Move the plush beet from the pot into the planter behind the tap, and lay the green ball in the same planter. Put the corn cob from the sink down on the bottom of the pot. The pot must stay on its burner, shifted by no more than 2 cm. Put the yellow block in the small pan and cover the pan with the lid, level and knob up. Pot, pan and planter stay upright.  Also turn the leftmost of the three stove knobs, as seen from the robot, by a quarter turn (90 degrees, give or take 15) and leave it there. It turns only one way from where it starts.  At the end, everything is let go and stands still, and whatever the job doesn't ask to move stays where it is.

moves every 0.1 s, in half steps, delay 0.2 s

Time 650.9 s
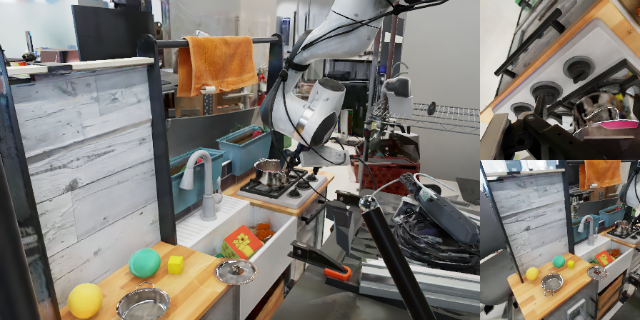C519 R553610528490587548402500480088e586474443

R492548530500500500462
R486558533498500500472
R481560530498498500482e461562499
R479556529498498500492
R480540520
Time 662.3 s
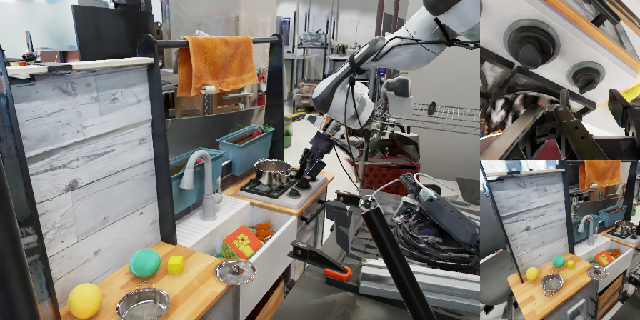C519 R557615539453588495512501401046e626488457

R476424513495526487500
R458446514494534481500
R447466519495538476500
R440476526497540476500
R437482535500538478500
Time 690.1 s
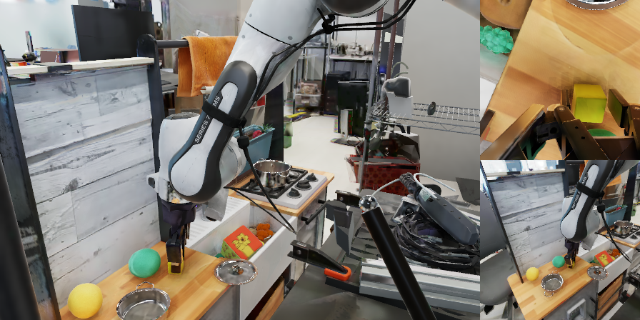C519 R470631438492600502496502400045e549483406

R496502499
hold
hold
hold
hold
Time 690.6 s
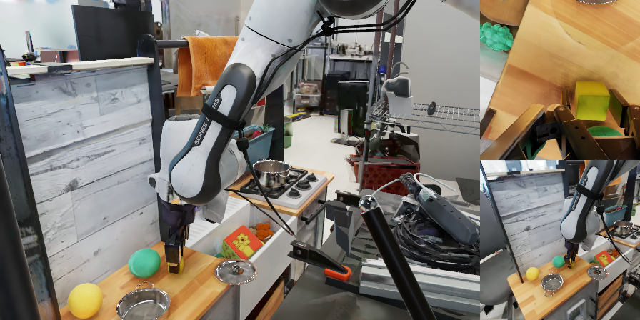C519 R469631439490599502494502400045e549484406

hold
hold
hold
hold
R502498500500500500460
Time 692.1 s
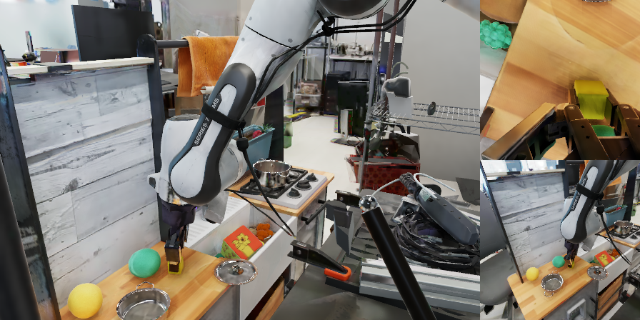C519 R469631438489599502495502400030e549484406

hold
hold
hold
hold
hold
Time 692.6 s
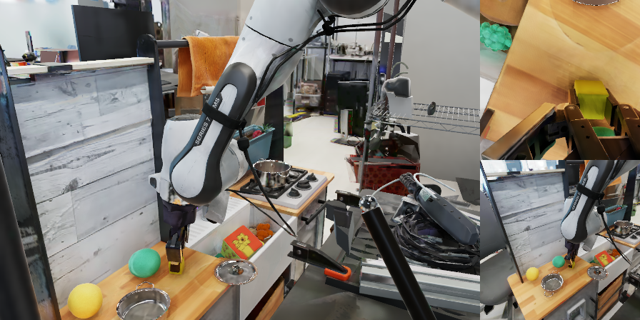C519 R469631438490599502495502400030e549482406

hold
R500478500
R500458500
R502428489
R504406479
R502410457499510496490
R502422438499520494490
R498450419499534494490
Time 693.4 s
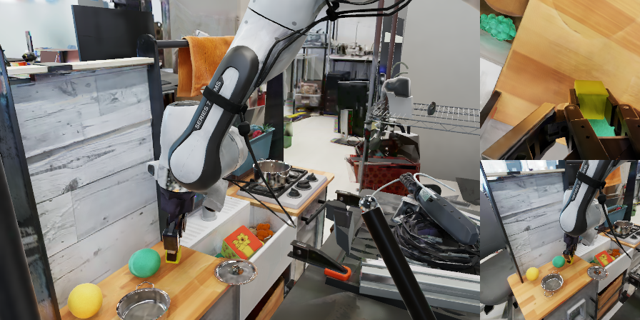C519 R467619436487599502494501400030e551475403

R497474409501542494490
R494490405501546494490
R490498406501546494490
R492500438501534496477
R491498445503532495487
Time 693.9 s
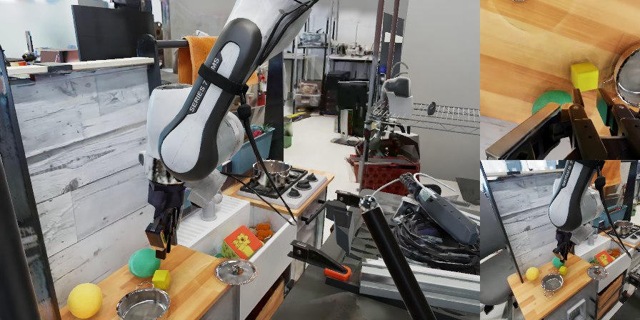C519 R464614418489599503473500404008e550469393

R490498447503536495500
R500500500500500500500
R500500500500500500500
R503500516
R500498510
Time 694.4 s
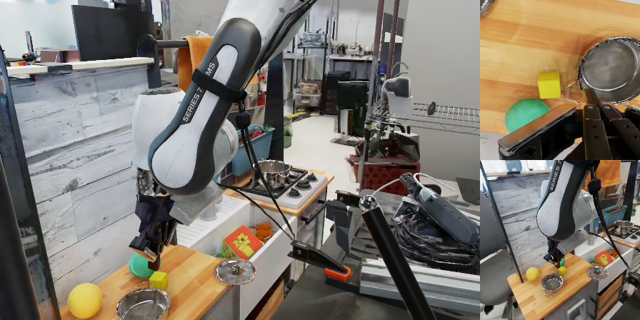C519 R463614412489599504466500406000e549469386

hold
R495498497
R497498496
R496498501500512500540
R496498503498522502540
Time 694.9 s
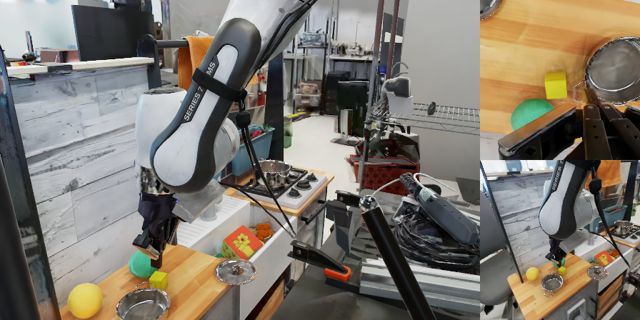C519 R464614413489599504465500406000e549468387

R497498505498538502540
R496498509500548502531
R496498511500554500521
R496500509500556500512
R498502509500558500500
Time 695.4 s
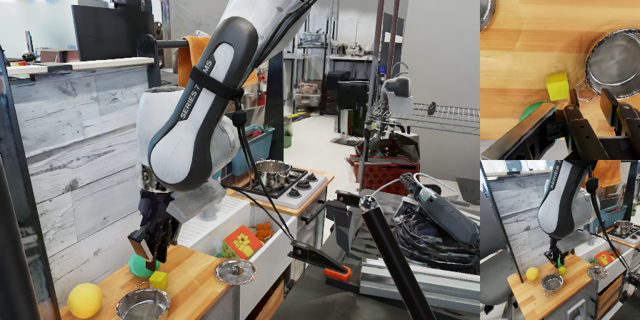C519 R464613414489599504448498415040e549468386

R498504511500560498500
R500506510500560498500
R498508511500560498500
R496510511498560498500
R496512509498560498500
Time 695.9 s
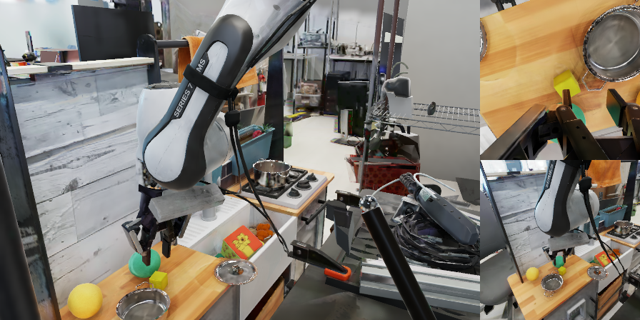C519 R464611416489599507419495441043e549468381

R494512509498560498500
R492512510499558496500
R488510511499558496500
R486510511500558498500
R483510509500558498500
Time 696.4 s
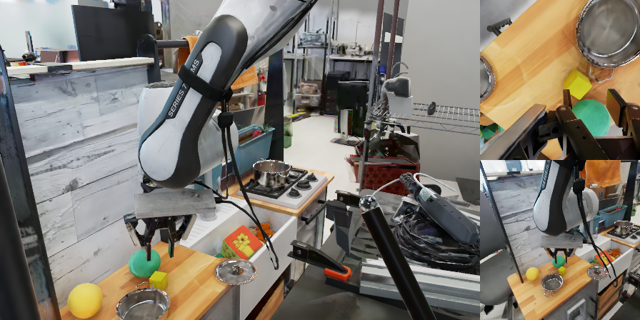C519 R465611418491599508405494470043e549469378

R483512509500558498500
R483512509500554498500
R483512507500550498500
R483512507500544498500
R483512505500540498500
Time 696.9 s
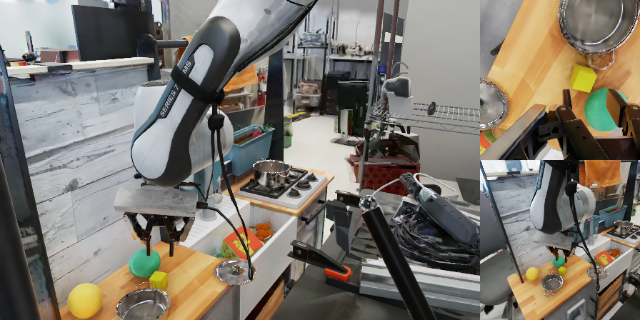C519 R465611420493599509400493503043e548470374

R485512505500534498500
R484512503500530498500
R484510503500524498500
R484510501502520498500
R486510501502514498500
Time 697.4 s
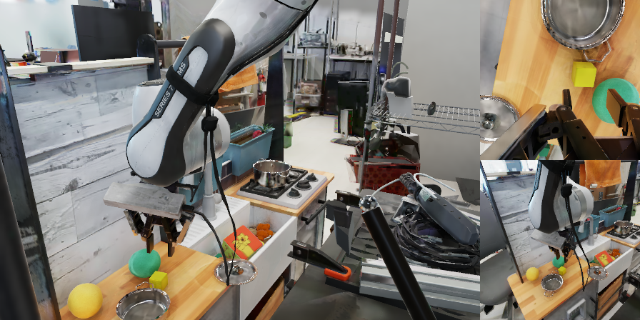C519 R465611421494599508403492522043e547472373

R485510499502510498500
R485510497501508496500
R485510499501506496500
R485510499502506498500
R485510499
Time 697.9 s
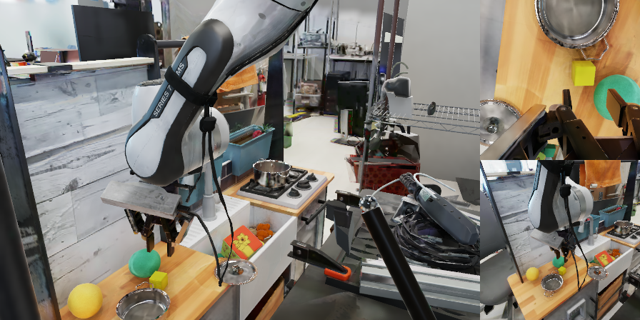C519 R464611421495599508404493527043e547472372

R491510498
R496506499
hold
hold
R502496502
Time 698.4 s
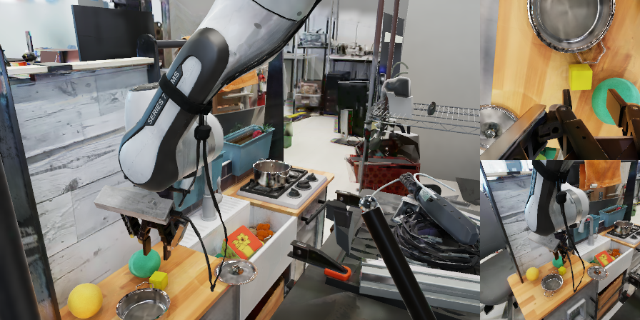C519 R463613421495599510404493528043e546475371

R502496500
R502496500
R502496498
R502496498
R502496498
R502496498
R502496498
R502518500500498498500
R500540500500496498500
R496556503
R493570505
R489558508
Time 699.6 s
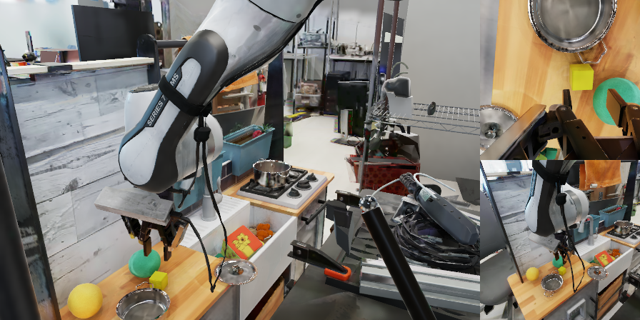C519 R463615420496600509404494528043e546477371

R486556511
R484550511501496504500
R482542510501496506500
R484542511501496506500
R482538512501496506500
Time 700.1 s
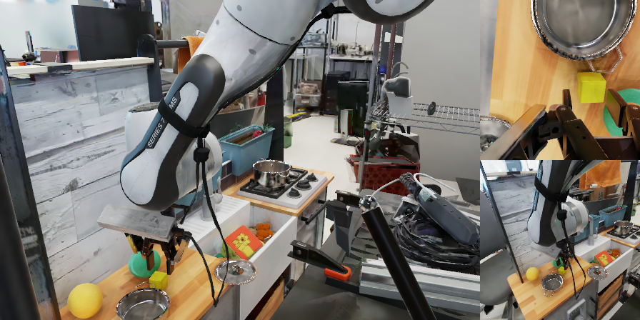C519 R464623421498600509404496528043e544482373

R482538512503496506500
R484532511503496506500
R483532509503496506500
R483532509503496506500
R483530509502496508500
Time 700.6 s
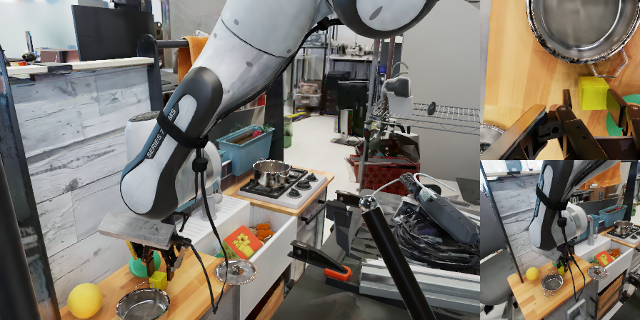C519 R464626421499600509404496528043e543485374

R485528509501496506500
R490532510501496506500
R491530508503496506500
R493530507503496506500
R495530507503496504500
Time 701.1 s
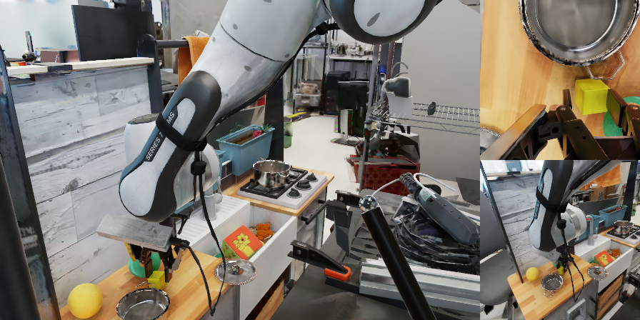C519 R462627421498600508404495528043e543486374

R495530507503496504500
R497530507
R497530507
R501528506
R497518507
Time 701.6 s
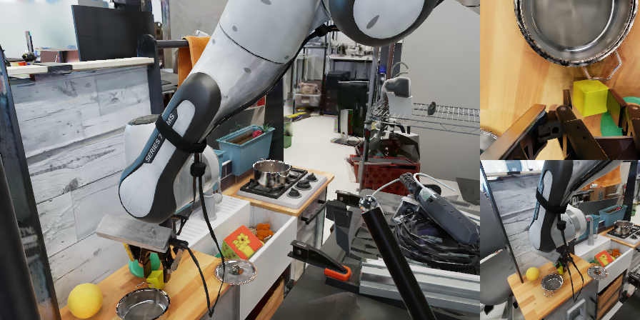C519 R462628422497600509404495528043e543488374

R491500506
R488488502
R489484498
R495486497
R504490497
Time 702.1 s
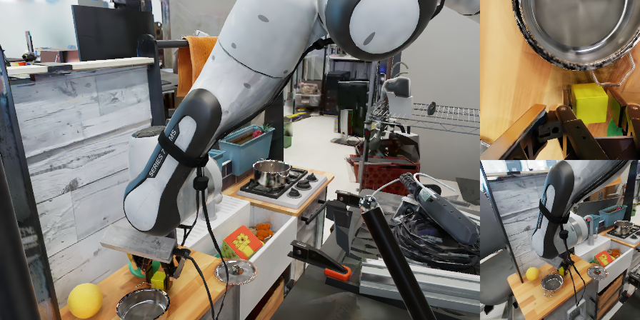C519 R461632423495599510404493526043e542491375

R507492497
R508494498
R508494498
R510496498
R510496498
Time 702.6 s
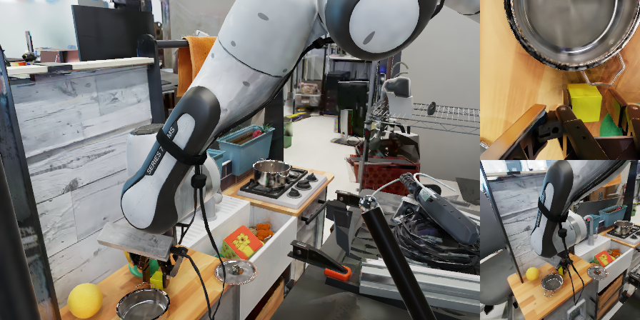C519 R461631423495599510404492526043e542490375

R509498496
R506498497
R503500495
R501500496
R501500496
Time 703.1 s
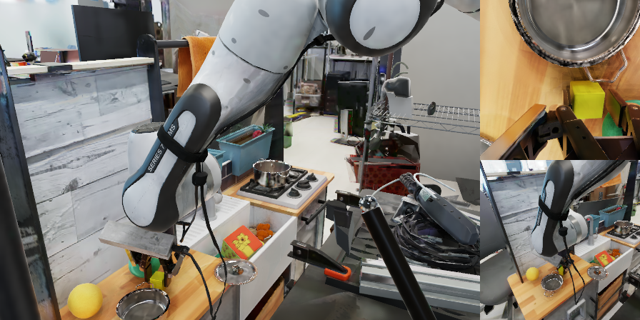C519 R462631423495599510404493526043e542490375

hold
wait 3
R500500500500500500460
R500500500500500500460
R500500500500500500460
R500500500500500500470
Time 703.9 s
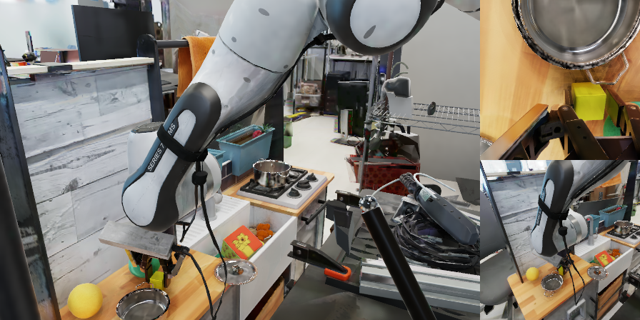C519 R462631422496599509404493526030e542489375

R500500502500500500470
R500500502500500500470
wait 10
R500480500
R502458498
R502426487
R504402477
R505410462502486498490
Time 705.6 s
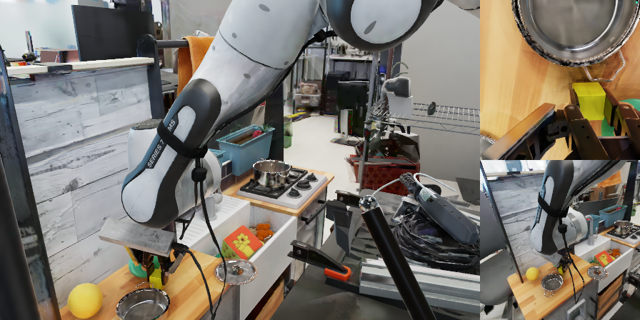C519 R461627423495599509404493527029e543486374

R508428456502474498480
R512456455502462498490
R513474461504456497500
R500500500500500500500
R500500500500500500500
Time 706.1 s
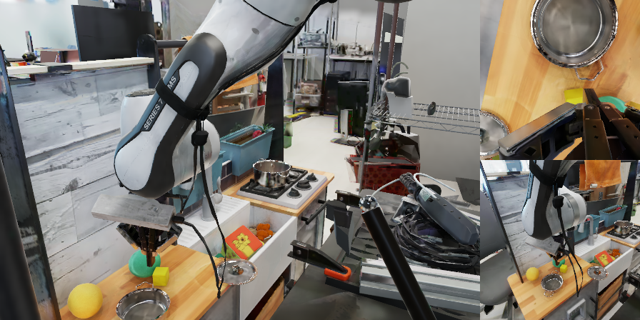C519 R461614415494600507401494511000e546476372

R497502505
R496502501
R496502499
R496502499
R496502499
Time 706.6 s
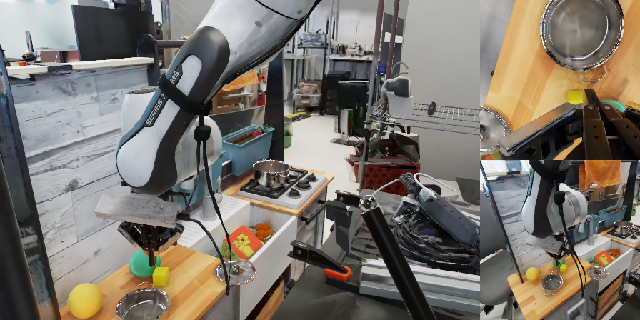C519 R461614415495600506401494511000e546475372

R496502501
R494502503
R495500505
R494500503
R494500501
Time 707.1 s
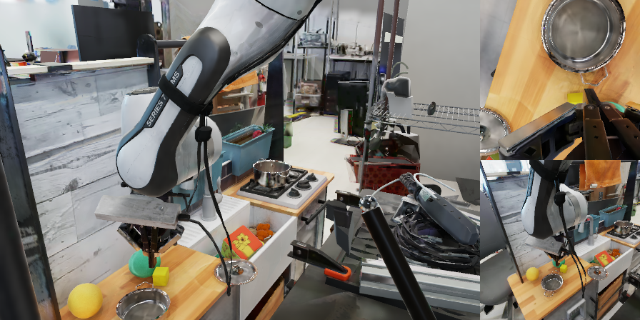C519 R462614415495600506401494510000e546475372

R494500501
R494500501
R496500501
hold
hold
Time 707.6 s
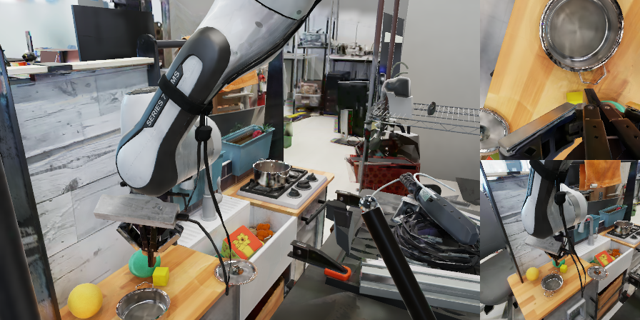C519 R461614415495600506401494511000e546475372

hold
R501502504502488500540
R501502506502478500540
R502502510502464500539
R505502513500454498530
R505500515500446498520
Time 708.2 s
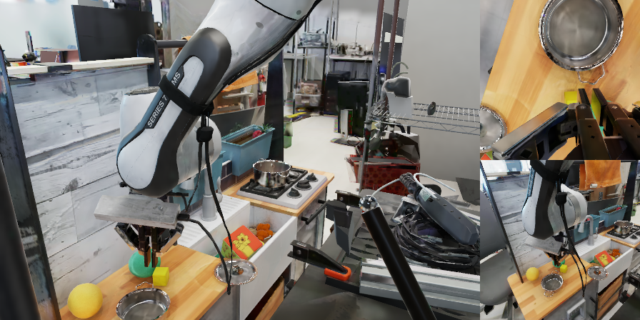C519 R461614415494600507400494505021e546475374

R505496515500444498512
R505494513500442498500
R506492511500440498500
R506494511500440498500
R508494511502440498500
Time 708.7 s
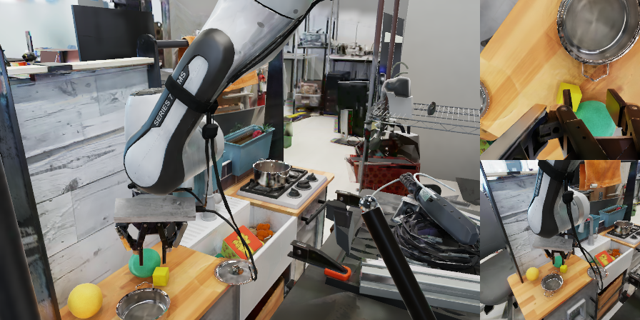C519 R461615419493600506404495473042e546474379

R510496510502440498500
R510496510502440498500
R512496510502440498500
R512496512502440498500
R514498511502440498500
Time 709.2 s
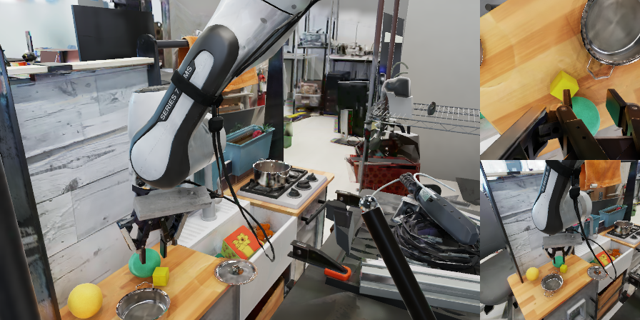C519 R461614421492600505419496441042e547473385

R514498511500440498500
R516498511502440498500
R516498511502440498500
R516498511501442496500
R516500509501442496500
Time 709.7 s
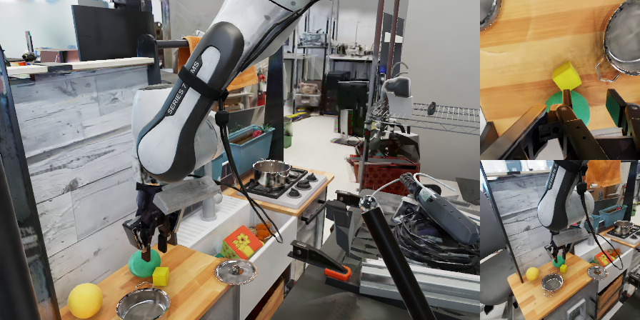C519 R461614424491600503445498417042e548473391

R516500509501446496500
R516500507501450496500
R514500508501454496500
R513502506501458496500
R513502504499464496500
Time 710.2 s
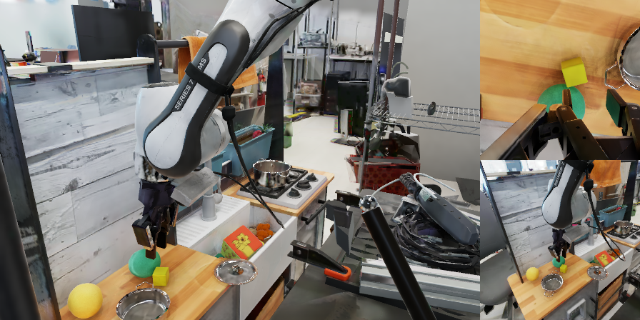C519 R461614426491600502475499403042e550472396

R513502504499468496500
R513502504499474496500
R513502504501478496500
R512502500499482496500
R514504497499488494500
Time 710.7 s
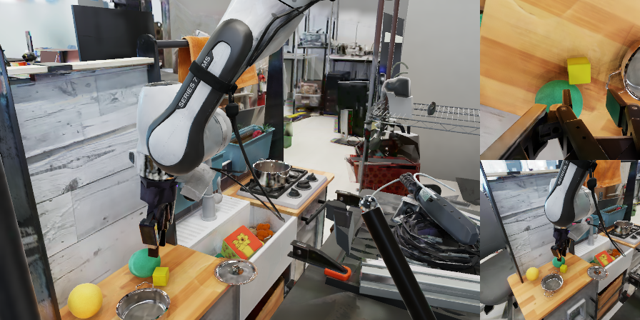C519 R462613427491600501489500401042e550472398

R514504497499490494500
R514504499499492494500
R514504497499492494500
R514504497499494494500
R510502500
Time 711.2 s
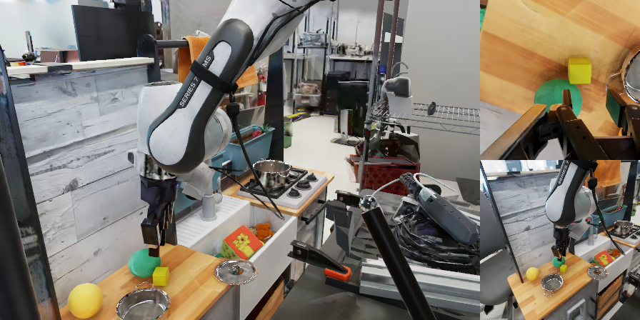C519 R462614427491600500492500400042e550472399

R506500501
hold
hold
hold
hold
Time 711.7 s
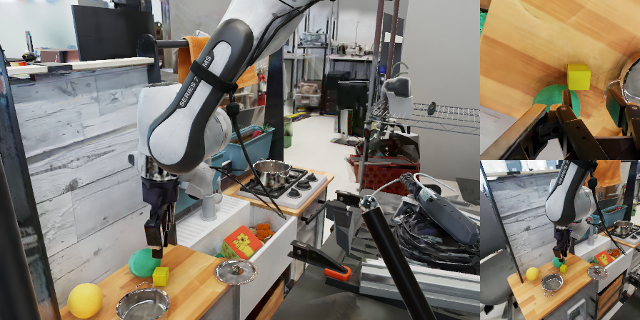C519 R463614427493600500494499400042e550472399

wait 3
R500520498
R500538500500498502500
R498554502
R496566503500496502500
R489570504
R483568507
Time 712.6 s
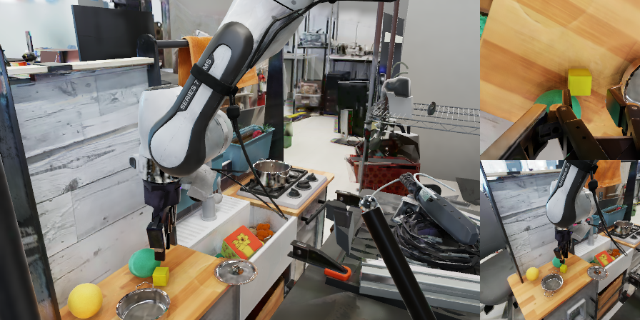C519 R465618427495600499496499400042e549475399

R481552508501500506500
R479546508502500508500
R479542508502500508500
R479538508502500508500
R481538508502500508500
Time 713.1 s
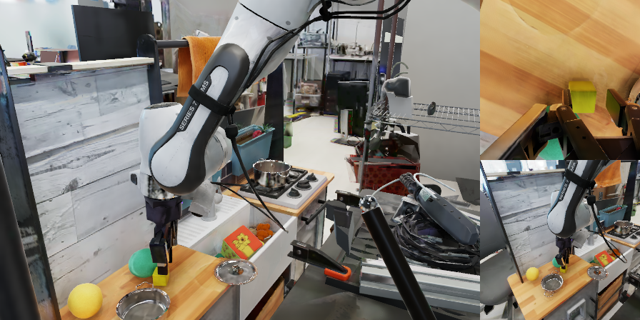C519 R465625427496600499496499400042e548480399

R481536508502502508500
R481534508502502508500
R483534505502502508500
R483534505502502508500
R483532505502502508500
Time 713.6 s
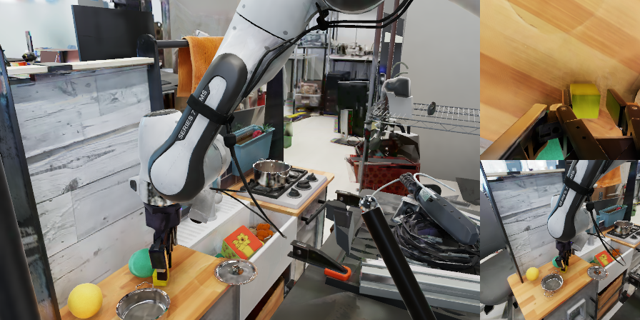C519 R465628427496600499497499400042e547483400

R483530505502502508500
R485526505502502508500
R485522505502502508500
R485520505502502508500
R485518505502502508500
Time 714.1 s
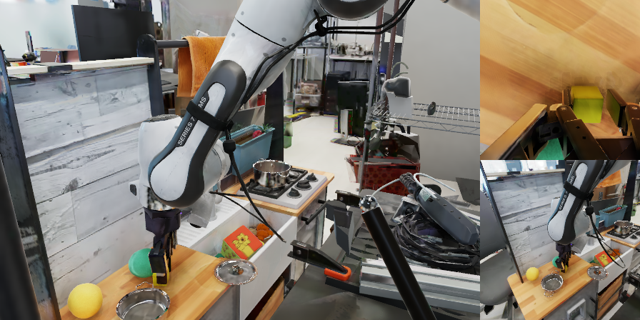C519 R464630427496600500497499400042e546485400

R485518505502502508500
R489518504
R492514502
R496506501
hold
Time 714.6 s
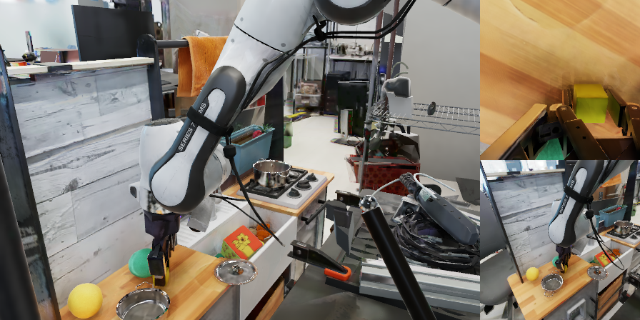C519 R463632428493600501496500400042e546486400

R498496498
R500496498
R502496498
R504498497
R504498497
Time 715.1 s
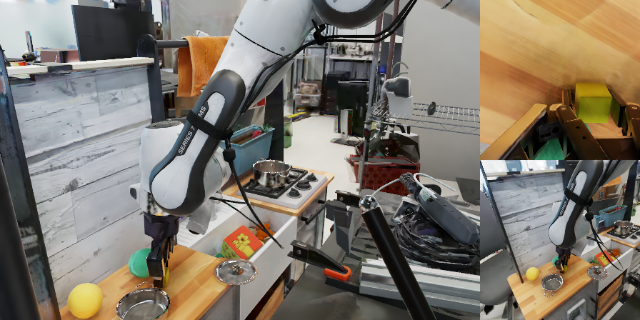C519 R462633428492600501496500400042e546488400

R504498497
R504498499
R504498499
R504498499
R504498499500500498460
R504498499500500498460
R504498499500500498461
R504498499500500498470
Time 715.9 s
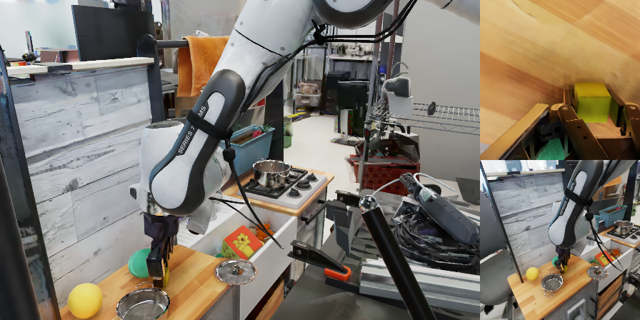C519 R462633428492600500496500400030e546488400

R504498499500500498470
R504498499500500498470
R504498499
R504498499
R504498499
R504498499
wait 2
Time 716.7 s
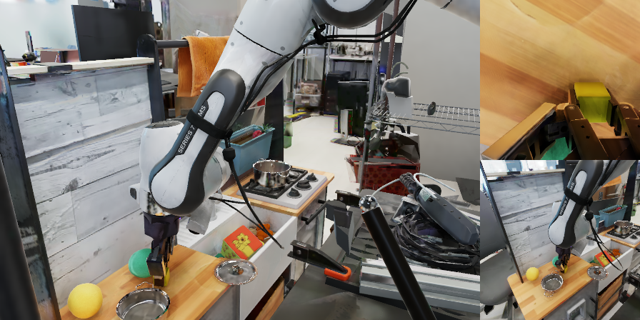C519 R463633428493600500496500400030e546487400

R500494502
R500490502
R502486502
R502482502
R504482501
R504484501
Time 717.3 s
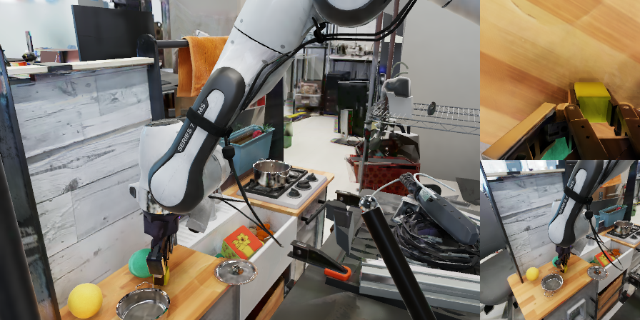C519 R462631428493600500496500400030e546486400

R504490501
R504494501
R504496501
hold
hold
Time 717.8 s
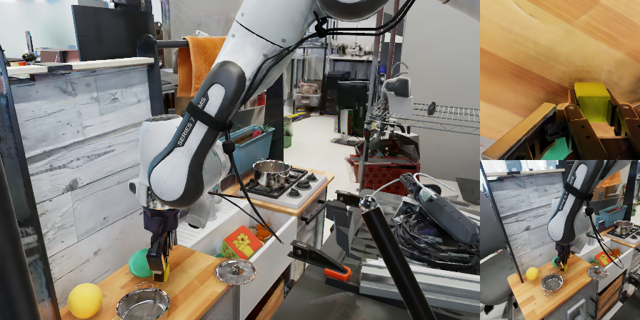C519 R463630427493600500496499400030e547485400

hold
hold
hold
hold
hold
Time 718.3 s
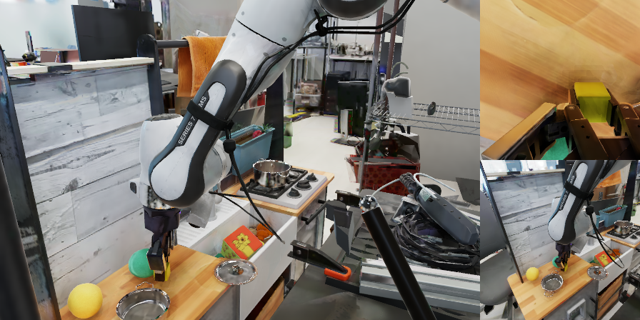C519 R463629427493600500496499400030e547484400

hold
R498492500
R500480500
R500464498
R503452495
R503446483500502500490
R504446471500504498490
R504458458500516498490
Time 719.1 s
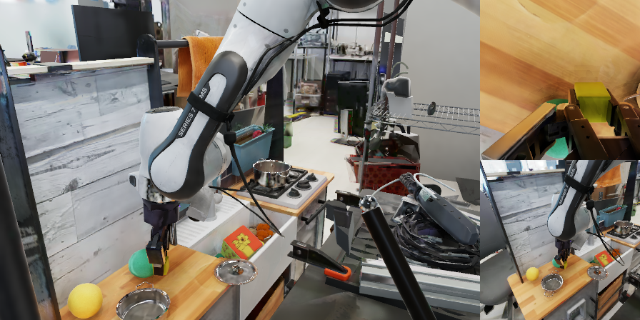C519 R462624428492600500495500400030e548480399

R503472451500528498490
R503486440500536498490
R499494433500538498490
R494498430500540498490
R490498429502540500490
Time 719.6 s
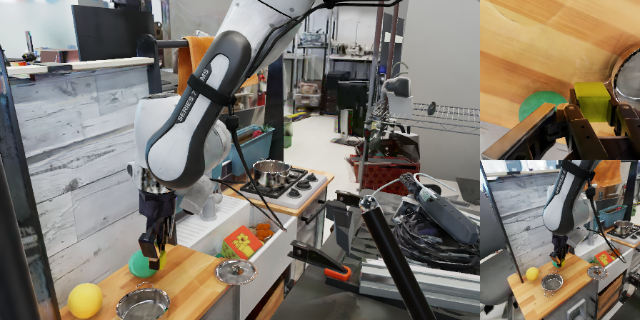C519 R462618420493600500482499402030e548475394

R491500431502542500490
R489500433502542500490
R491502445500540502490
R491506455500538502490
R493518465500530502490
